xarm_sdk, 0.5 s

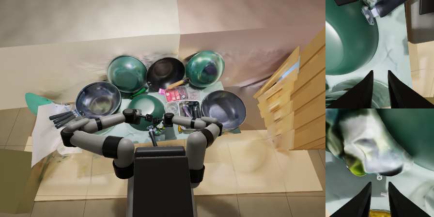R 365 -65 26, 1 -2 -100, 100 4 1, 24. L 324 148 189, 1 -1 -100, -99 17 -1, 21. Camera -157 -1 1313, 46 -2 -89, -2 -100 1
right.set_servo_cartesian([364.8, -65.0, 25.8, 179.5, 0.9, 92.2])
right.set_gripper_position(227)
left.set_servo_cartesian([323.6, 148.1, 189.0, -179.3, -0.5, -99.8])
left.set_gripper_position(200)

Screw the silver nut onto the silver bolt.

right.set_servo_cartesian([364.2, -64.2, 16.0, 179.1, 0.9, 92.4])
right.set_gripper_position(239)
left.set_servo_cartesian([323.7, 148.1, 189.1, -179.3, -0.5, -99.8])
left.set_gripper_position(199)
